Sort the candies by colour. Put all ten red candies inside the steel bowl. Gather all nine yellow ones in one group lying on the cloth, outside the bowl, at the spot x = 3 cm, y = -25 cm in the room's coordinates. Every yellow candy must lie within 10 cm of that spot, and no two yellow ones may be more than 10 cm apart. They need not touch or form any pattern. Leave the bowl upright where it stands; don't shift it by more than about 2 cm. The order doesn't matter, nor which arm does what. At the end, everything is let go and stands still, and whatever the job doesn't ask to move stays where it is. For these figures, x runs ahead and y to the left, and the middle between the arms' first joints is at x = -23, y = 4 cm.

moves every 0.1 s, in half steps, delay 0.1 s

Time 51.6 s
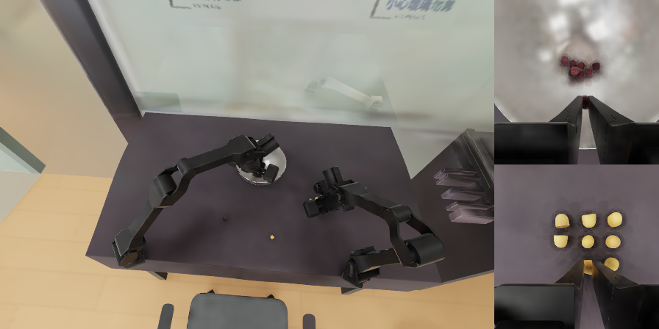C556 R576734352493596526596499527007 L510715382514594531590501457006

R500504500 L514558525
L507526513
L502508506
hold
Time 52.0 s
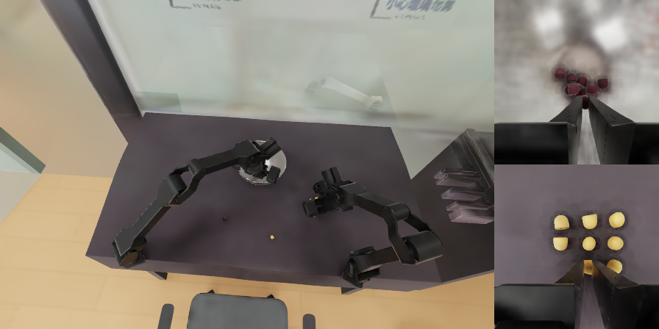C556 R575735352493596526597500526007 L512725387513594531591501459006

hold
hold
hold
R500496500500500500518 L500494496500498500519
R500490498500500500518 L496490496500498500519
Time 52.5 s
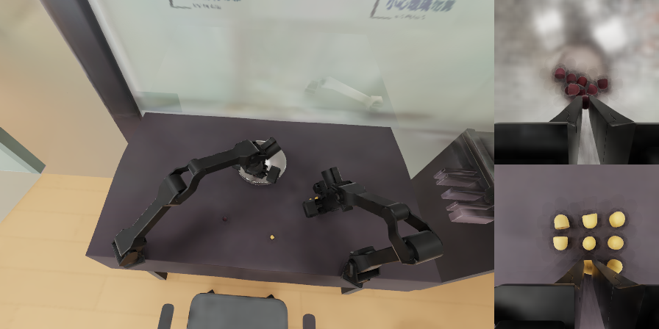C556 R576735352494597525597500526013 L512725387513594531591501459012

R493468487502500500507 L489462487500502500508
R486450477 L482440477500506500500
R455448459504500502500 L467418452500508500500
R430456445 L452408435500510500500
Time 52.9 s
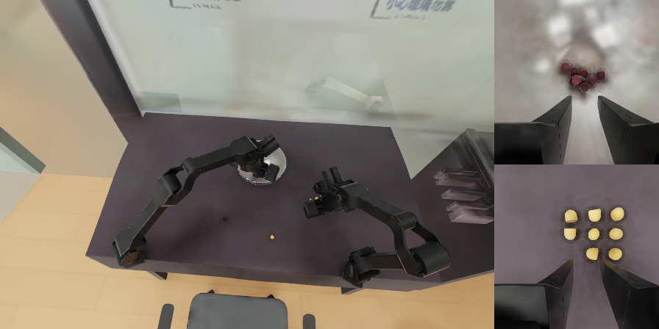C556 R573728348493596526596499526026 L510716383513594531591501458024

R412470438504502502500 L436438411498512502500
R408482438 L429470399498512502500
R404490439 L425514393498510502500
R402494441502502502500 L427536395498510500500
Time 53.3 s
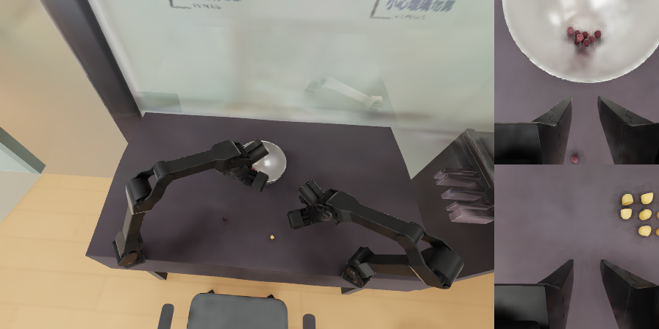C556 R556723336493596528597499526026 L497705365515595529587501451024

R402500443504502502500 L429560401498510500500
R401504445 L432570405500510500500
R409510450504502502500 L443576420500510500500
R415514456 L453576431500508500500
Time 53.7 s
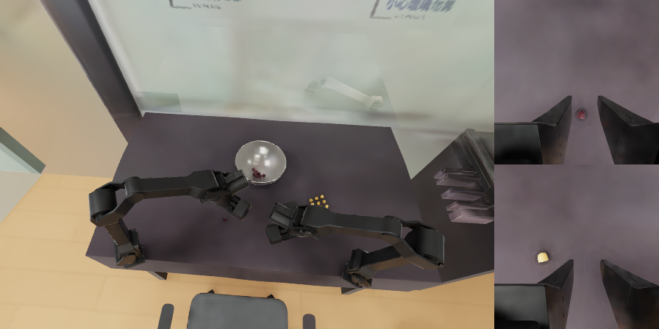C556 R536723324493595531597500525026 L484716346517595527583501445024

R441520476 L471562458500506502500
R463522489 L486550477
R486514499 L494526496
R494504500 L498510498
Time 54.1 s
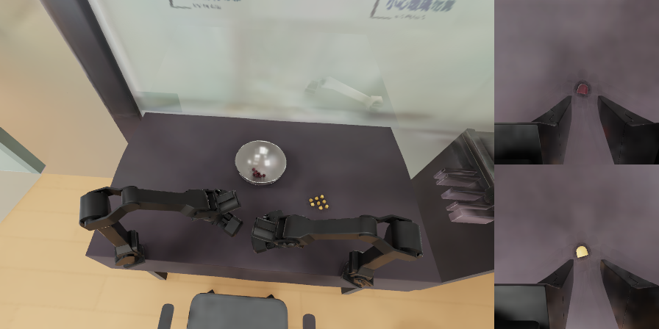C556 R526727320492595532597500525026 L478727338518595527581501442024

hold
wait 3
R498512504 L504514504
R497526510 L506528506
R497534512 L505534508
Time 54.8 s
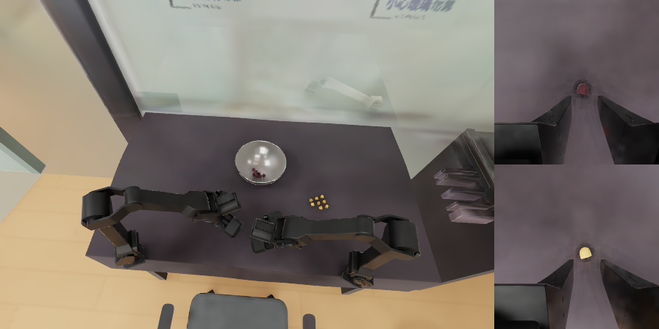C556 R526729320492594532597500524026 L479729338518595527581501442024

R497534512 L507532511
R497524508 L506526506
R498516506 L504516504
R498508502502500500483 L500508502498502500484
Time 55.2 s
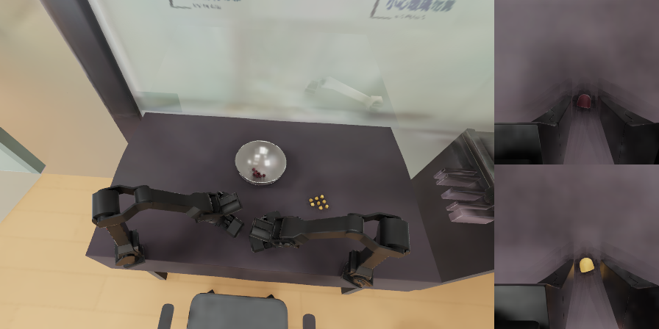C556 R525735322492594532597500524026 L480734340518595527582501442024

R500502500500500500483 L500502500498502500484
R502494498 L500496498500500500494
R502488496 L500488494
R526472504 L503458508
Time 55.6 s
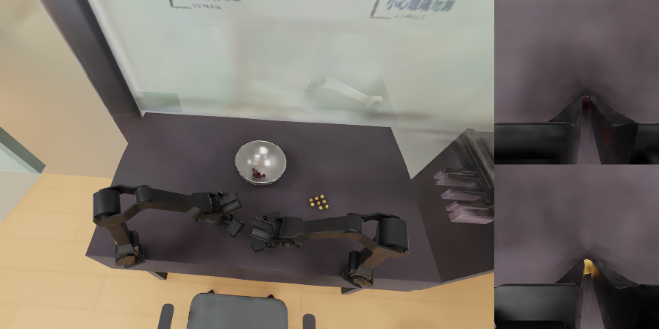C556 R525735322493595532597499524007 L480735340518595527581501441007

R545458515 L510432525
R586464540496498498500 L530408560
R610476560 L544400583502502498500
R622490570496498498500 L555406604
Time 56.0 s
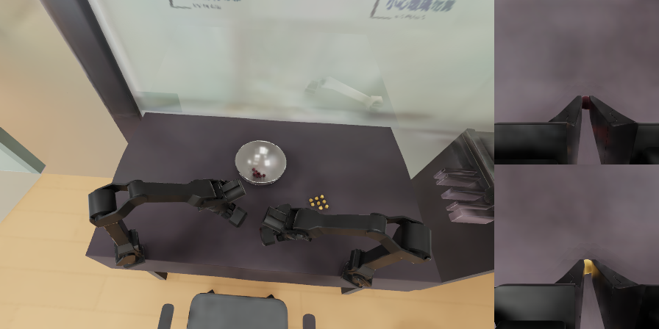C556 R537728328493595530597500524007 L484720348518595527581501442007

R619498572496498498500 L557418610
R611508572 L562440616
R605516573498498498500 L566454623502502498500
R574528557 L566498623
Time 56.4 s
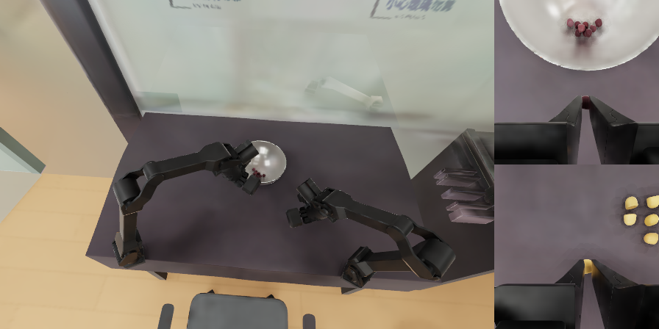C556 R561728342494596527597499525007 L496706371519594527581501441007

R549536545498498500500 L566534619
R520532523 L552572592
R507522511 L538590567
R500512502 L525578540
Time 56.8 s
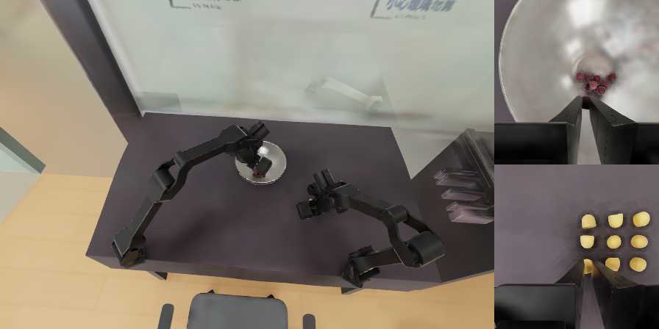C556 R569734350493596526597500526007 L507715392519594527581501441007

R500504500 L516558525
L507528511
L504508504
hold
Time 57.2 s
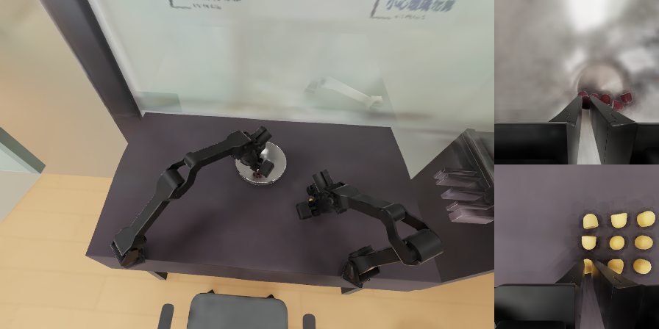C556 R569735350493596526597500526007 L509725396519594527581500441007

hold
hold
hold
hold
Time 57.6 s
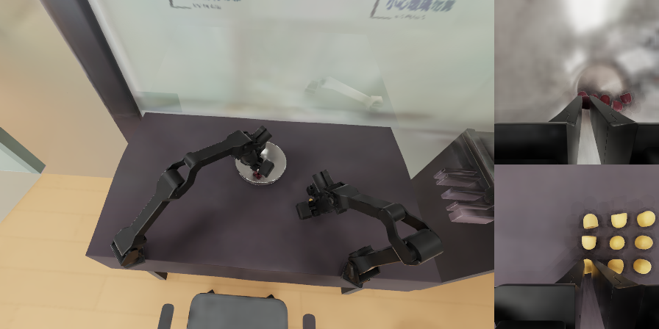C556 R569735350493596526597500526007 L509725396519594527581500441007

R502498500500500500518 L498494498502500500518
R500494500500500500518 L494488498502500500518
R502480494502500500507 L483460489500500500507
R505466492 L473434482
